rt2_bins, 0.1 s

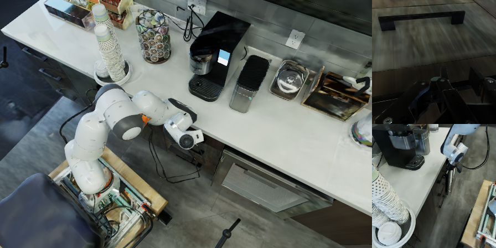R 502 -132 -126, 36 29 -89, -20 95 22, 34. Camera 36 -515 1198, 36 30 -89, 65 -76 1

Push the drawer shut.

0 128 128 128 128 128 128 156
